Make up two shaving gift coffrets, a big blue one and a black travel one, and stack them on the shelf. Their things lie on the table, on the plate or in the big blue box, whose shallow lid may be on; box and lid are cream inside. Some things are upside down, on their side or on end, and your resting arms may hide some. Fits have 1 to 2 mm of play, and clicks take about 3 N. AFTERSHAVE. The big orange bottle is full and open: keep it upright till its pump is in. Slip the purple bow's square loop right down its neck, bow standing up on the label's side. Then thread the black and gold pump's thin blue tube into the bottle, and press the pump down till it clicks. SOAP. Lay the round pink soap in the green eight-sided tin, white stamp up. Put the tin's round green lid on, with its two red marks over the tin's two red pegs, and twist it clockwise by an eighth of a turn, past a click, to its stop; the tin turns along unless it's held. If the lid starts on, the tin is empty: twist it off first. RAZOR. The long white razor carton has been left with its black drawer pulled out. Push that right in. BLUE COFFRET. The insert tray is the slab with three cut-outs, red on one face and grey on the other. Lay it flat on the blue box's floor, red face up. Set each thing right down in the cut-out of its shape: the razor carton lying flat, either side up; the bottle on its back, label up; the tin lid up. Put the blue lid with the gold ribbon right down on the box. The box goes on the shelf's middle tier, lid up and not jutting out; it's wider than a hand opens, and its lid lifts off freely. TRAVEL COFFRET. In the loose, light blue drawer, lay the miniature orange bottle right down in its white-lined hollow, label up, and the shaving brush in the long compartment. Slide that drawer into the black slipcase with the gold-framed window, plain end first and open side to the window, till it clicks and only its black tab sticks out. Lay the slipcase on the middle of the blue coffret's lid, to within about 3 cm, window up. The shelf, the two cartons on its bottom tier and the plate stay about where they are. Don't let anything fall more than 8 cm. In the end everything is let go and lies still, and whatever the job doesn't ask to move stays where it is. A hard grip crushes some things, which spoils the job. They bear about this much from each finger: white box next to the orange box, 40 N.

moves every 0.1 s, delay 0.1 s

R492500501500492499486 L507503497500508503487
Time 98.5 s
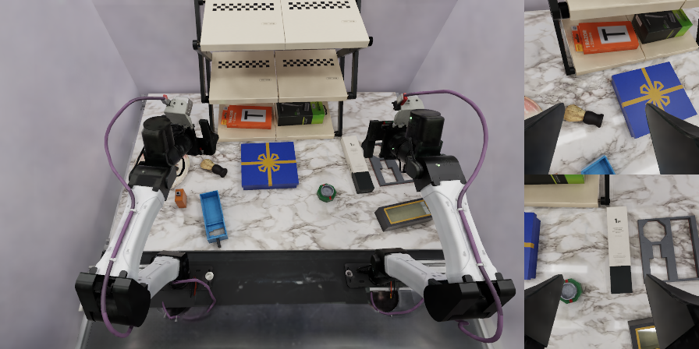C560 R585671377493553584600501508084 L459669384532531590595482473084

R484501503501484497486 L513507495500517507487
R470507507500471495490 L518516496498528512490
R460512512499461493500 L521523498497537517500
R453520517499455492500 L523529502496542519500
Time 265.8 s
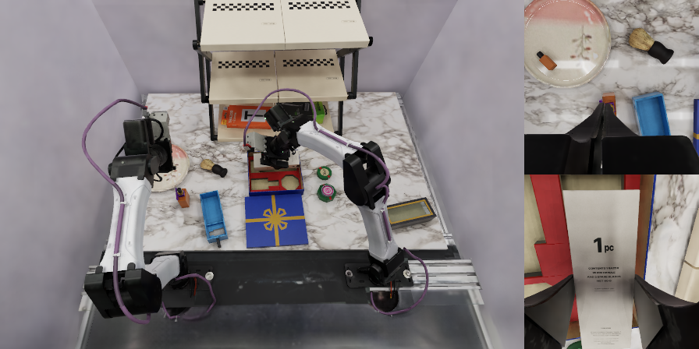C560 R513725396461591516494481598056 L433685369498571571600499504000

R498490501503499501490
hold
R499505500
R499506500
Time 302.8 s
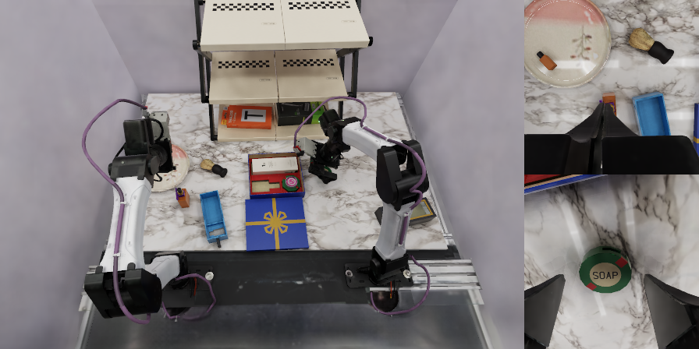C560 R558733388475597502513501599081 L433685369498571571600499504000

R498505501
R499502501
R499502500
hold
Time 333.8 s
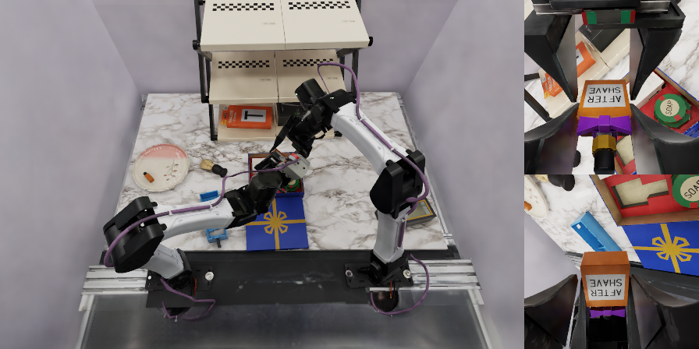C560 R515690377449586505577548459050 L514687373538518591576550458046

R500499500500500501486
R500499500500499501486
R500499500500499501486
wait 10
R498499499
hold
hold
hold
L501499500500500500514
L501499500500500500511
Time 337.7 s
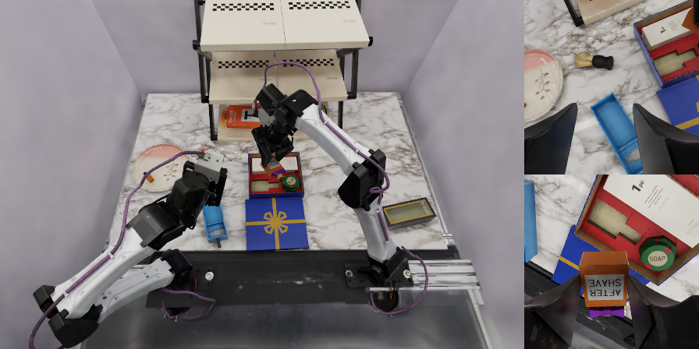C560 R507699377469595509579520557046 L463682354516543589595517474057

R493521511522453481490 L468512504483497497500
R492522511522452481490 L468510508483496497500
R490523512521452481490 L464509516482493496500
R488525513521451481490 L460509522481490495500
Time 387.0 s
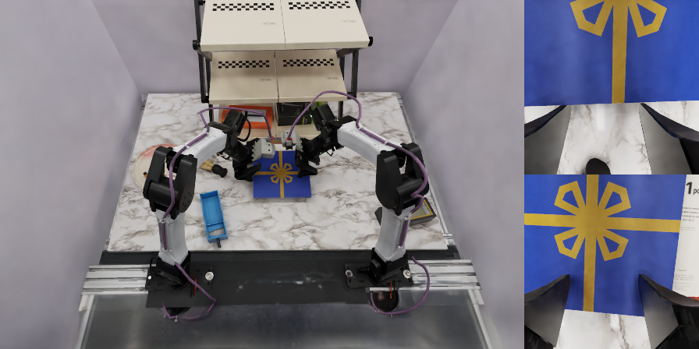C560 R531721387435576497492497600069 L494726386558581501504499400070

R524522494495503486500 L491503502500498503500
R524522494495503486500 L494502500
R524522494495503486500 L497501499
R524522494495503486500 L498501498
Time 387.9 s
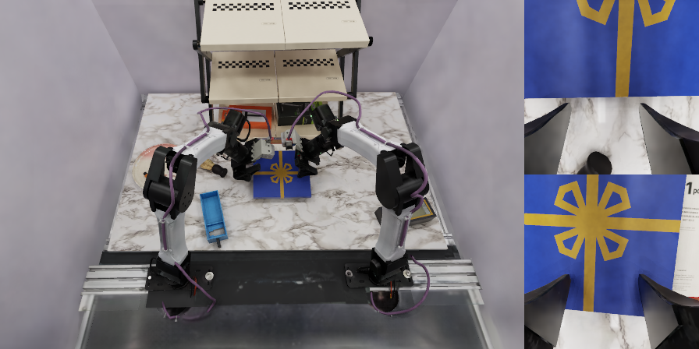C560 R531721387435576497492497600069 L492727386555583503505500400070

R524522494495503486500
R524522494495503486500
R524522494495503486500
R524522494495503486500
R524522494495503486500
R524522494495503486500
R525523495495503486500 L501499501
R526523497495504486500 L501498501
R526523498495504486500 L500498503
R525523499495503486500 L500499505
R524523501495503486500 L501498507
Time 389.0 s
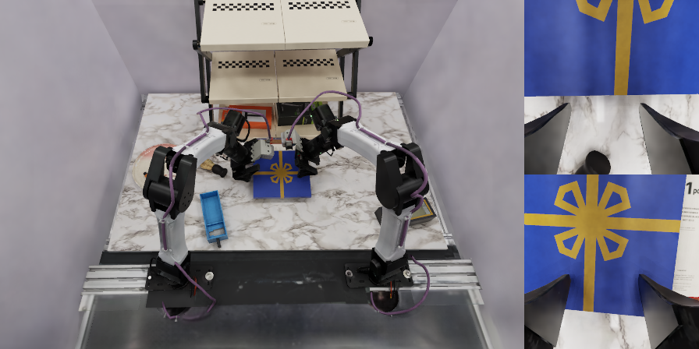C560 R531721387435576497492497600069 L491727386555584502505499400070

R524522502495503486500 L502498509
R524523502495504486500 L503496510501502499500
R526523502496505485500 L504494512503503498500
R526523500496505485500 L504493512503503498500
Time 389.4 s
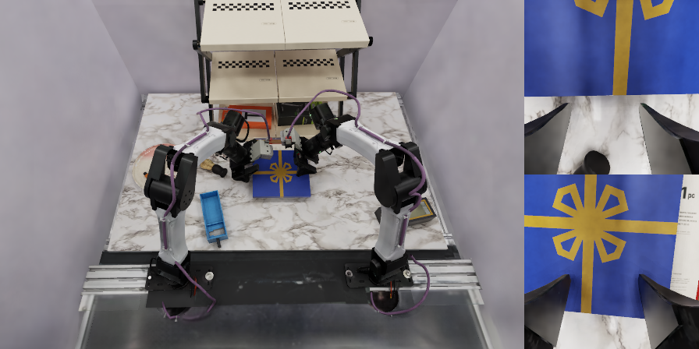C560 R530721388434575496491497600069 L490728386554584501506497400070

R525523499496506484500 L504493510503503498500
R525523498496506484500 L505494510503503498500
R525523498496506484500 L505494509503503498500
R527523498496507484500 L505494509503503498500
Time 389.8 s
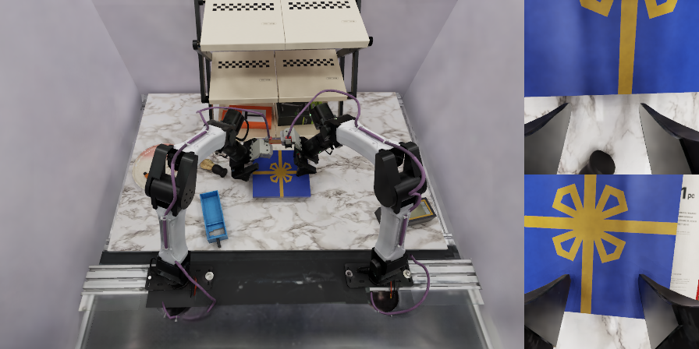C560 R530721388434575496491497600069 L490728387554584500504498400070

R527523498496507484500 L504493509503502498500
R528523498496506484500 L504493509503502498500
R528523498497506484500 L504493508503501498500
R528523498497506484500 L505493508503501498500
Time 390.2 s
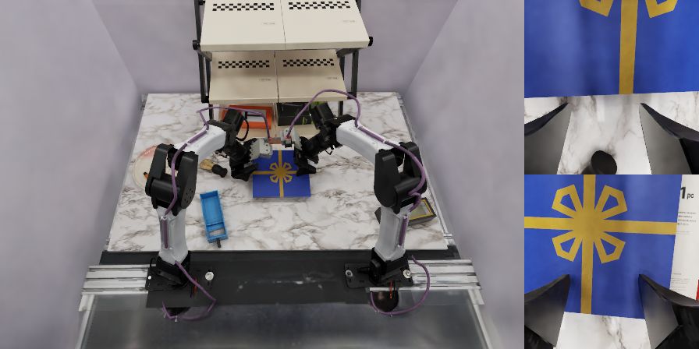C560 R530721388434575497492497600069 L490728387555584500503498400070

R528523498497506484500 L505494507502501498500
R528523497497506484500 L503496505
R528523497496506484500 L502499502
R528523497496506484500
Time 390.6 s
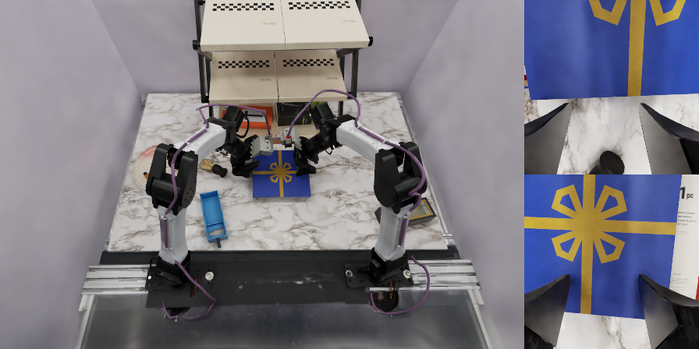C560 R530721388434575497492497600069 L491726390556583502502501400070

R528523497496506484500 L499502499
R528523497496506484500 L499501499
R528523497496506484500
R528523497497506484500
R528523497497506484500
R528523497496506484500
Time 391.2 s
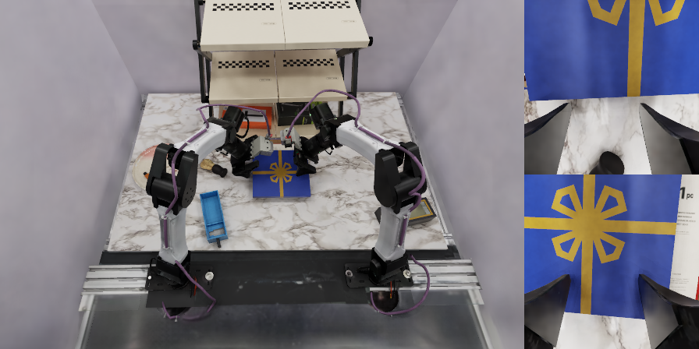C560 R530721388434575497492497600069 L491727389556583501502500400070

R529523498496506484500 L501501499
R530523499496506484500 L502500499500501500500
R529523500496506484500 L501500501
R528523501496506484500 L499500504
R527523503496506484500 L499500506
R527523504496506484500 L499499507
R526523506496506484500 L500498506
R527523506496506484500 L501498505
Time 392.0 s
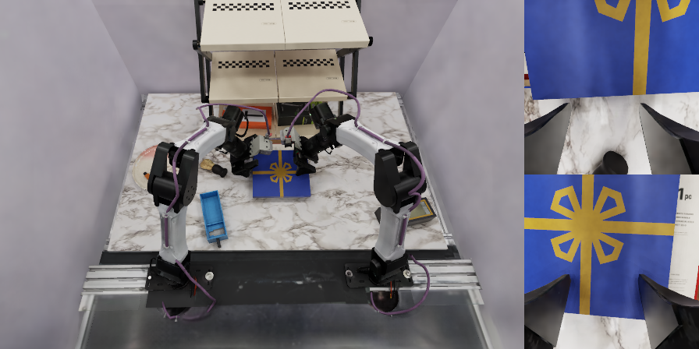C560 R530721389433575497492497600069 L491727391556583501501500400070

R528523504496506483500 L501498504
R529523502496507483500 L501498503
R529524501496507483500 L501498502
R529524500496507483500 L501498502
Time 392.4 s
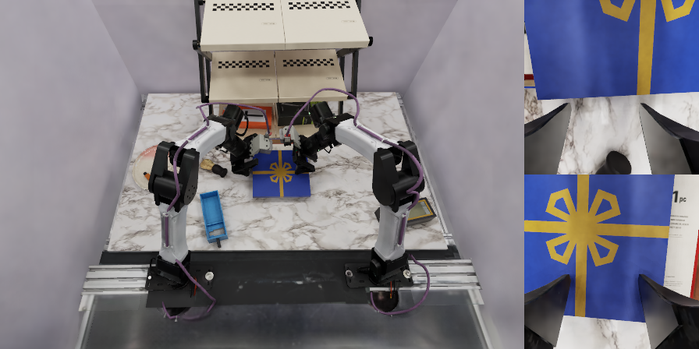C560 R529721390433574497492497600069 L491727392556583500501500400070

R529523500496507483500 L501498502
R529523500496507483500 L501498502
R529523500496507483500 L501499501
R529523500496507483500
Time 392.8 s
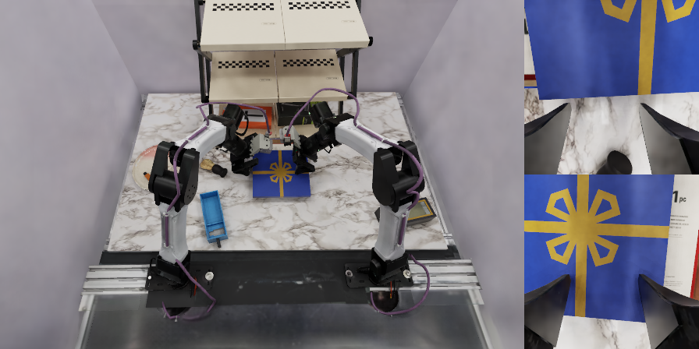C560 R529721390433574497492497600069 L491727392556583501501500400070

R529524500496507483500
R529524500496507483500
R530524500496507483500
R530524500496506483500
R529524500496506483500
R529524500496506483500
R530522498495506483500 L501498498
R531521495495506482500 L502496496
R531516492495505482500 L502491493500499500500
R530511489494504482500 L502486490
R531506487494504482500 L501481487499498500500
R532500486495504482500 L500476485
R533495484495504482500 L501471483
R532489482495504483500 L502467482501497500500
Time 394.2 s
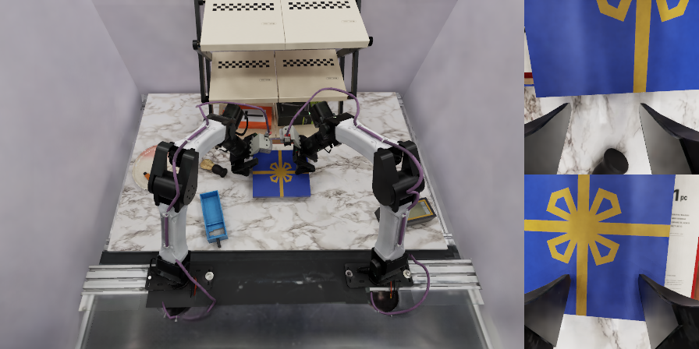C560 R529721390434575497492498600069 L491725391556583500502498400070

R532483481496503483500 L503467482501497500500
R530477481498503484500 L503469481501497500500
R527474487501503485500 L502474484502497500500
R523471493505503487500 L501478488503498499500
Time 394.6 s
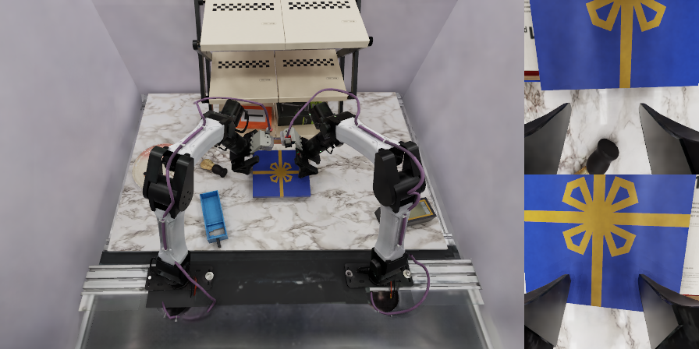C560 R532720385438578492492504600069 L492718388557582502503500400070

R520475496506503487500 L498486489504498499500
R519480496507504487500 L496493490504498498500
R519485495506504487500 L495498490504498498500
R519488495505504487500 L496498494505498497500
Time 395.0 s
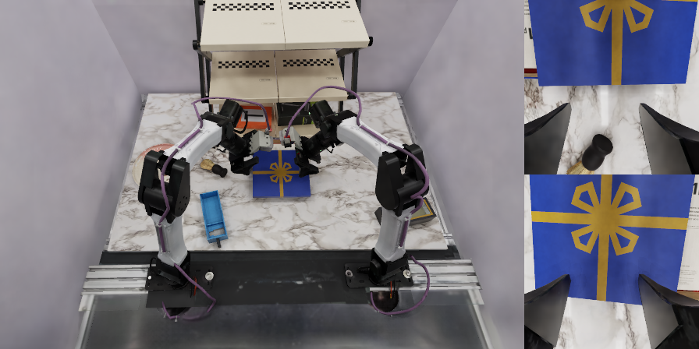C560 R531716384439579494491501600069 L491716385558582503503502400070

R520491494505505487500 L498496495505499497500
R521494494504505486500 L499495496505499497500
R522495493503505487500 L498493497505499497500
R522494494503505487500 L498494497504498497500
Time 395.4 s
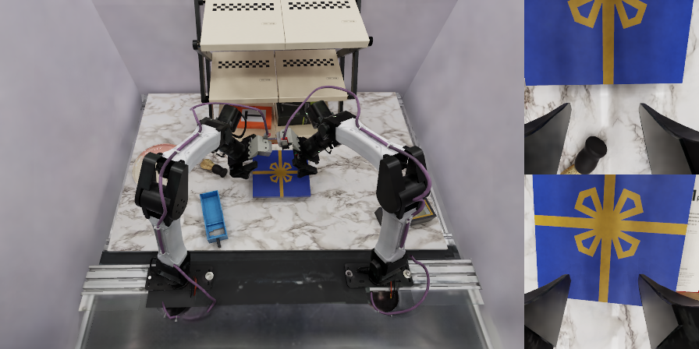C560 R530716383440580496490498600069 L491718383558581504503502400070

R523493495503505488500 L497493497504498498500
R523493495503505488500 L498492498504498498500
R523492496503505489500 L498491498503499498500
R523493496503505489500 L499491498503499498500
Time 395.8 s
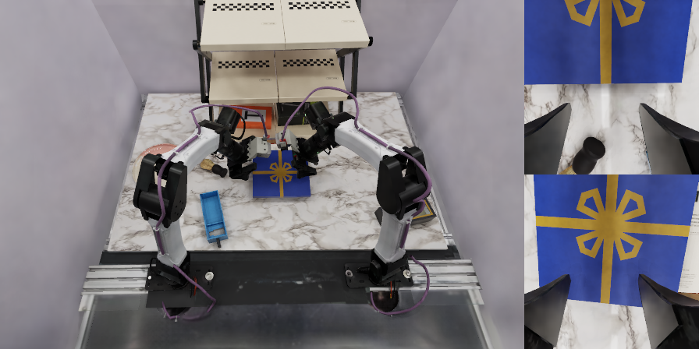C560 R530716383441581496490498599069 L490718383559581504503503400070

R523493497502505489500 L499491498503499498500
R523492497502505489500 L499491498503499499500
R522493497502504489500 L499491498503499499500
R520497497501504490500 L499492499503499499500
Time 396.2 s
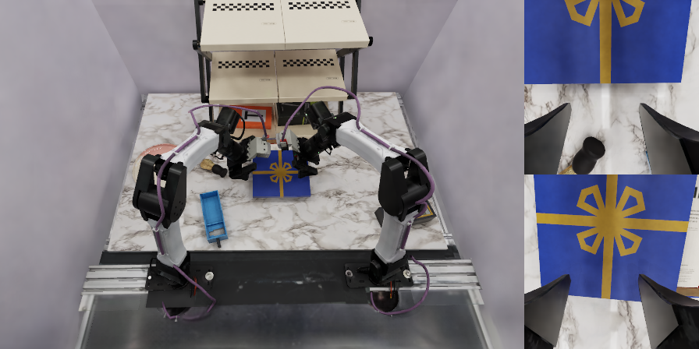C560 R531714382443582498491496600069 L490718383559580505503504400070

R516502499500503492500 L499495500
R511505500499502494500
R506506501499501496500 L499503500
R502504501 L499504500
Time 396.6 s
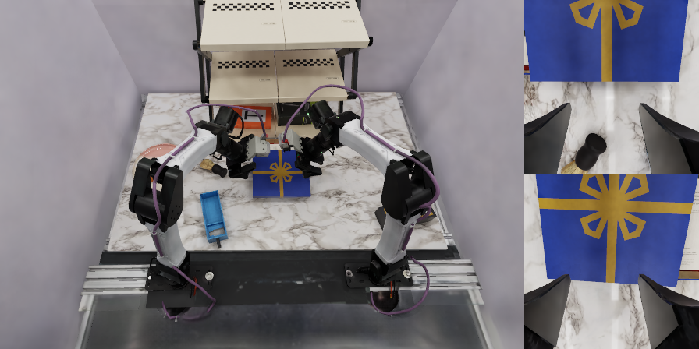C560 R535713381448586500493496600069 L490715382560579508503507400070

R500503502 L499503500
R499502503 L500502500
R498502502 L500502500
R497502502 L500502500
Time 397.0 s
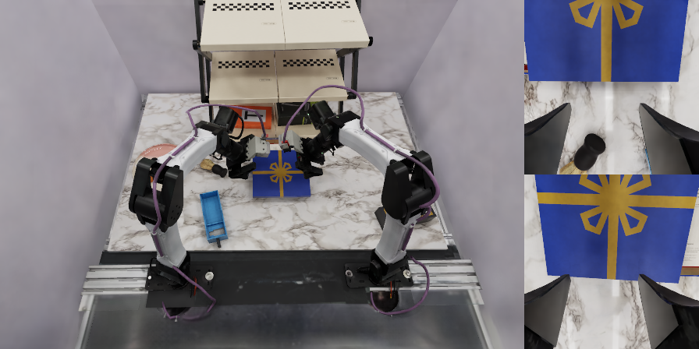C560 R536713381450587500494496600069 L490716382560579508504506400070

R497502502 L500502500
R497502502 L500502500
R498502502 L500502500
R498501502 L500502500
R498499502 L500502500
R497498502
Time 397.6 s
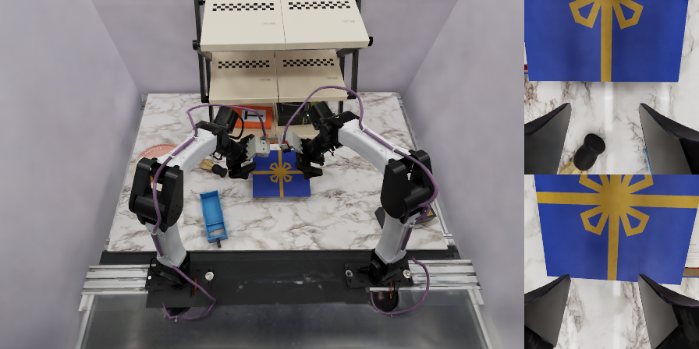C560 R536714381450587499494497600069 L490716382560579508504506400070

R497498502 L499502501
R498498501 L499502500
hold
hold
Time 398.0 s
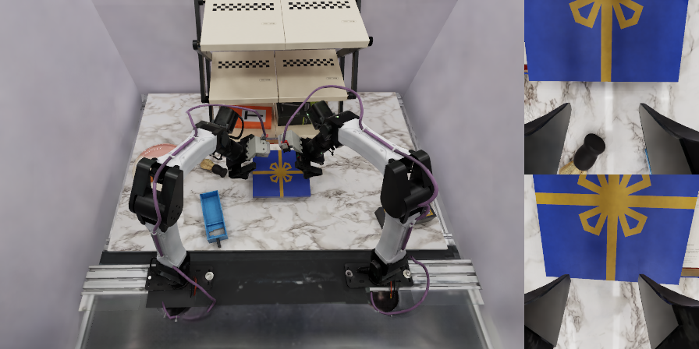C560 R536714381450587500494497600069 L490716382560579508504506400070

hold
R498499501 L498503502
R498499501 L497505504
R495498505500501500500 L494510507
R493497508 L491514510501501501500
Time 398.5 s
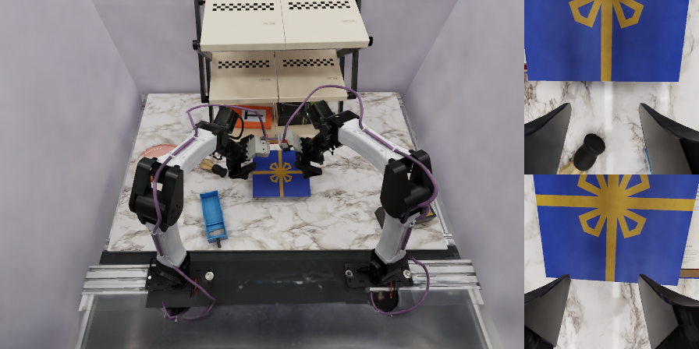C560 R535714382449586500494496600069 L490716382560580507505506400070

R491497510 L489516512
R491497509499501498500 L488517512501501501500
R492498506 L488517510
R493498504498501497500 L489516509
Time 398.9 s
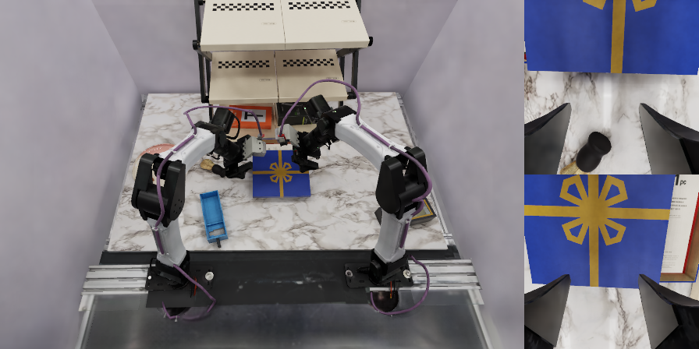C560 R532712387448585503494493600069 L486721386559580508506505400070

R496500501498501497500 L491513507500501500500
R498501500498501497500 L494510505
R500502498498501497500 L497507503
R501502497498501497500 L499504502
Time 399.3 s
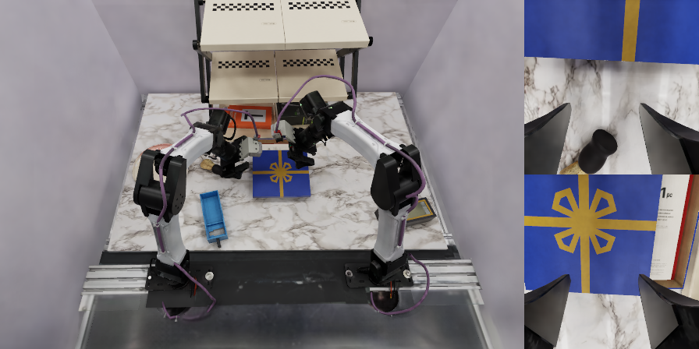C560 R529711390447585503493493599069 L483725388558581508507504400070

R503503496498501497500 L500503500
R503503495498501497500 L500502500
R503503495498502497500 L500502499
R503503495498502497500 L500502499
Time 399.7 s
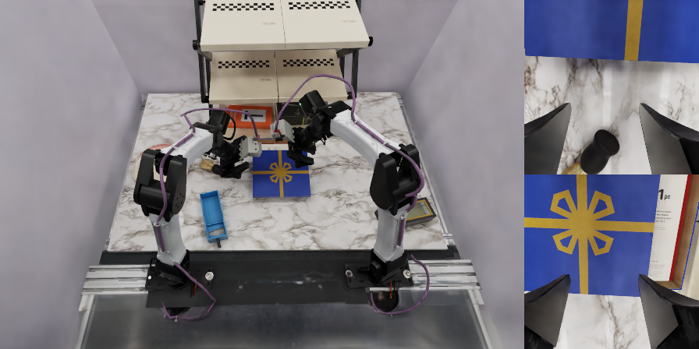C560 R529711390447585503493493599069 L483725388558581508507505400070

R503503496498501497500 L500502499
R504502497499501497500 L500502499
R503502499
R502501500
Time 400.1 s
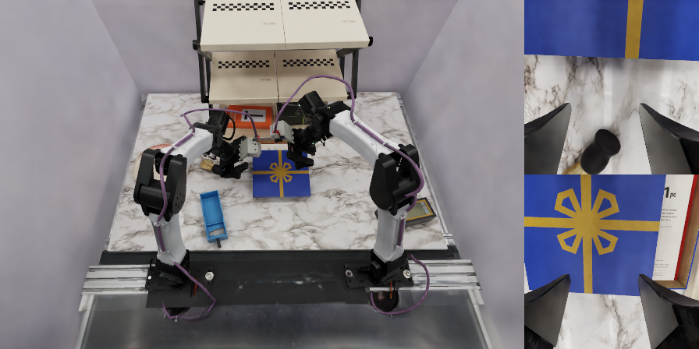C560 R529711389449586502494494600069 L483726388558581508506505400070

L502499499
L502499499
hold
hold
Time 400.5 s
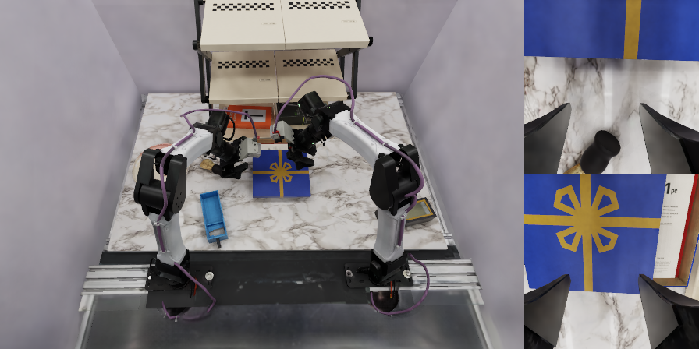C560 R530711389450587502495494600069 L483726388559581507505505400070

hold
R496499500499501500500 L495501499499501501500
R493499500498501499500 L491502499
R485497504 L484503501
R478496508500500500500 L478504502500500501500
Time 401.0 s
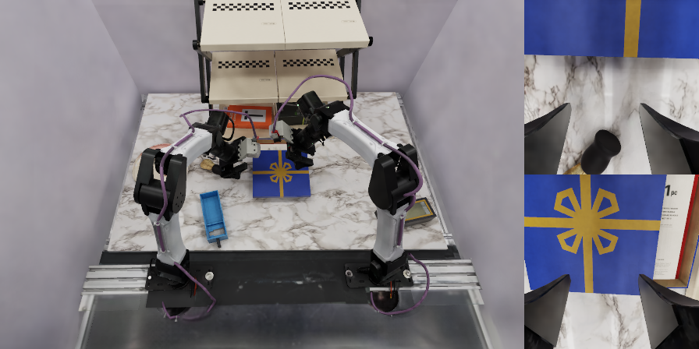C560 R528711389450587502495495600069 L482726388559580507505505400070

R481499508 L482506502
R488503506501500501500 L488508501500500501500
R496507503 L495510498
R500509503 L499512497
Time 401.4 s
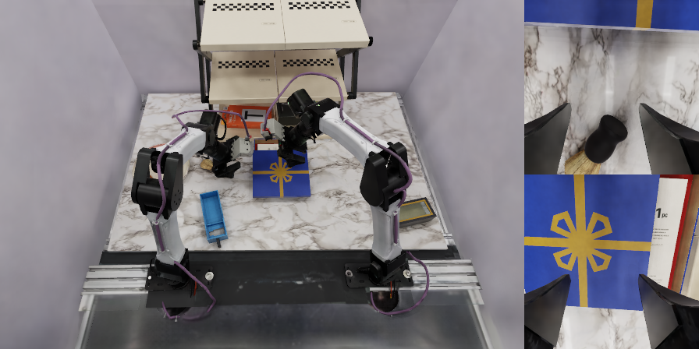C560 R522711391450587501494495600069 L477728390558581508506506400070

R501510502500500500500 L500510498499500500500
R502512499 L500508499
R505511501 L502505501
R507511503 L504502503499500500500
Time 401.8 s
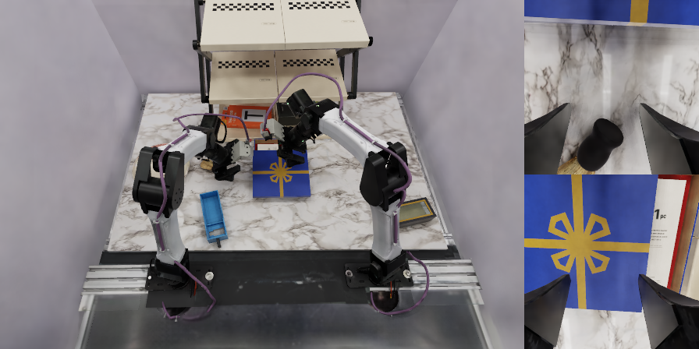C560 R522712391450587502494495600069 L476731389558581507506504400070

R508509507 L506501506
R508508508 L507499509
R509507511 L508495512
R510504513 L508491514
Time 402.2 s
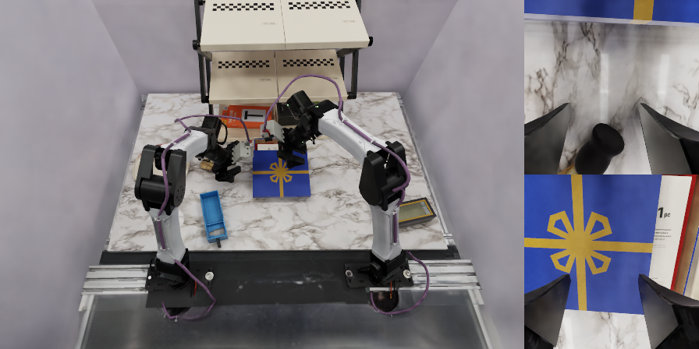C560 R523714391451587501494496600069 L476733389558581505506502400070

R508500514 L508492512501499501500
R505498513501499503500 L508494509
R503501510500498504500 L507497505497499503500
R502505507498498505500 L505498504496499504500
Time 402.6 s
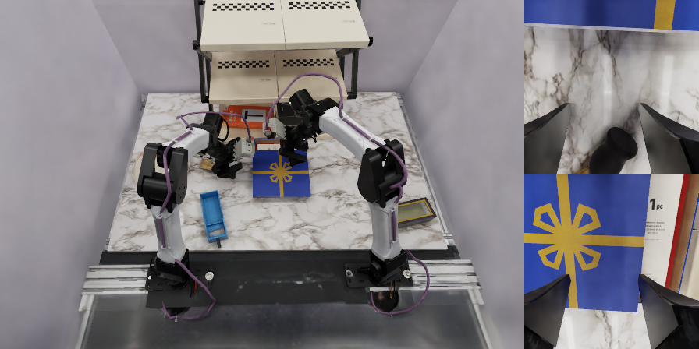C560 R524715395451587501495496600069 L478733392558581506505504400070

R502508504497498505500 L503499503496499505500
R500509504497498506500 L501500502496499506500
R500508503497498506500 L500500502496499506500
R500508503498498506500 L500500504498499506500
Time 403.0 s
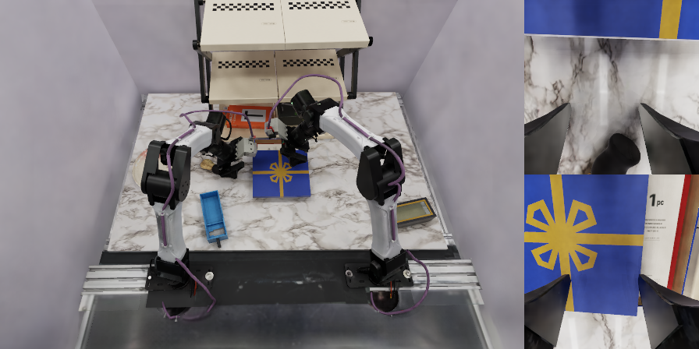C560 R525717395450586499496499600069 L479734393557582503505500400070

R498507501499498505500 L498499503499499505500
R497506499499498504500 L496501501499498505500
R497506497499498504500 L496501499499498505500
R498507495499498503500 L495501499499498505500
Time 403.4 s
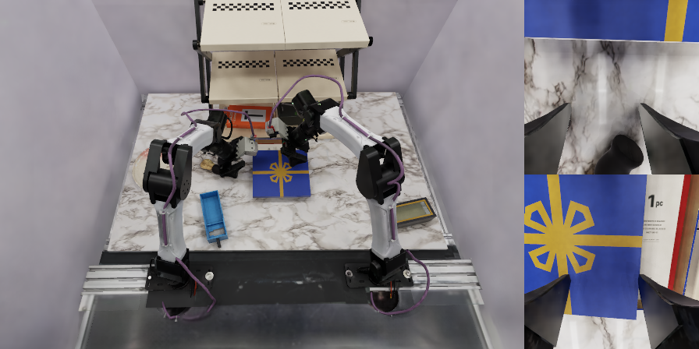C560 R525718396448586498496500600069 L479734394557582502504499400070

R498507496499498503500 L495501499499498505500
R498505497499498503500 L495501499499498505500
R498502499500498503500 L495501499499498505500
R499502499500498503500 L495501499499498505500
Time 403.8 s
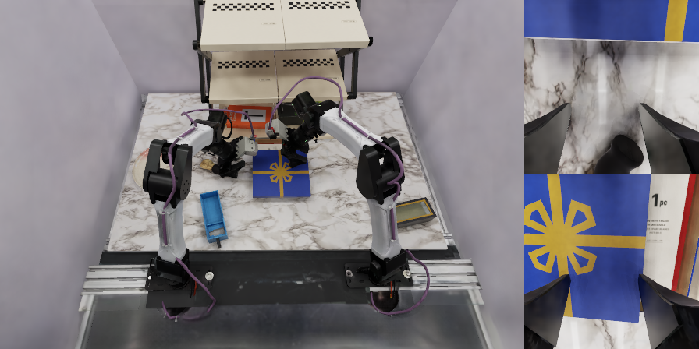C560 R525719396448586497496501600069 L479734394557582502504499400070

R499502499500498503500 L495501499499498505500
R499502498499498503500 L495501499499498504500
R499501498500498502500 L495501499499499504500
L495501499499499504500
L495501499499499504500
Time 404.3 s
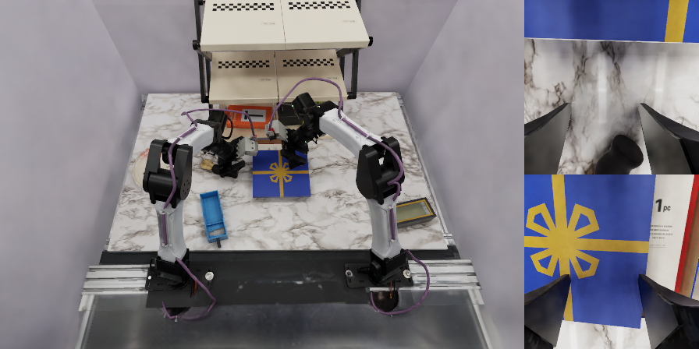C560 R524720395446584496494501600069 L479734394557582502505499400070

L495501499499499504500
L496501499499499504500
L496501499499499503500
L497501498
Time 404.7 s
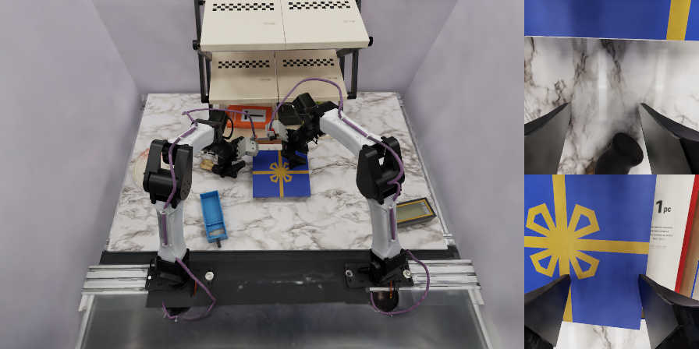C560 R524720395446584496494501600069 L479734394554584502505500400070

L499500498
hold
hold
R507498506508502500500 L510497503505499498500
R514496513516503500500 L520495507510498496500
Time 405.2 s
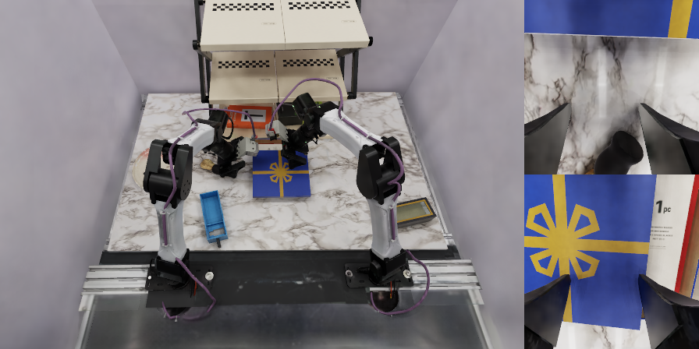C560 R524720395445584496494501600069 L478734394553585502505500400070

R535506493515503498500 L534491489509500496500
R554514475512504495500 L548487472509504495500
R559519469505504494500 L549484469507507494500
R556523472499505493500 L542482475506508494500
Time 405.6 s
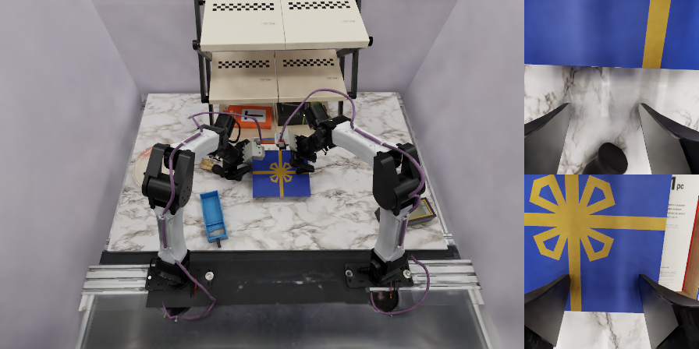C560 R533722389444582506495489599069 L485734388552585506506503400070

R539521485496503493500 L519483491506504494500
R531520488495502492500 L502484501505501494500
R531513488493501490500 L494477503505501495500
R533507485492502489500 L493470503505501495500
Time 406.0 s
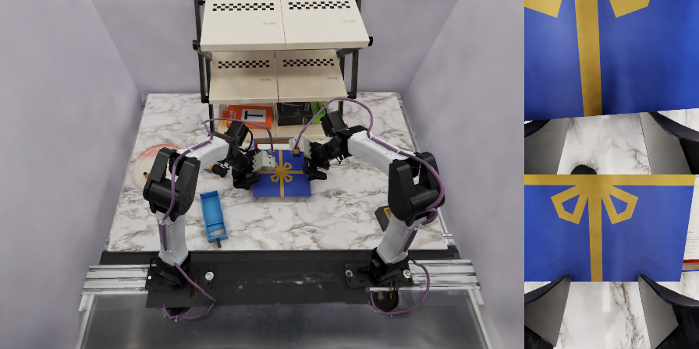C560 R541723385442581509497487599069 L491734381552585502501501400070

R531496488493502490500 L494462503505502494500
R519482495497501494500 L498455506507503494500
R511474501500500497500 L501453512509503493500
R507467508504500498500 L504454515511503492500
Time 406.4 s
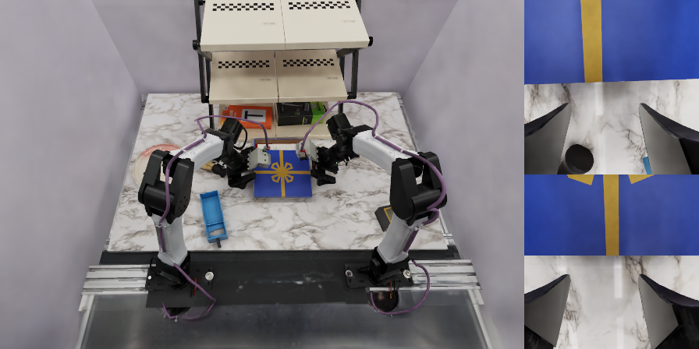C560 R549725381449586503498496600069 L487729380551586501504499400070

R505469511506500499500 L505462513510504492500
R504474509505501499500 L506469510509504493500
R503481507504501499500 L508474509508504493500
R502484507503501499500 L509476509509504493500
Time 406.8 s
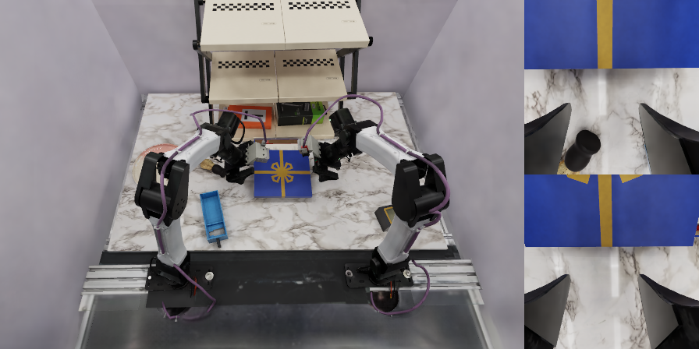C560 R550720382448585505498493600069 L486724382551586503504501400070

R502485507503501499500 L509477510509504493500
R502485508503501499500 L509477510509504492500
R502484508504501499500 L509477510509504492500
R502484508504501499500 L509478510508503493500
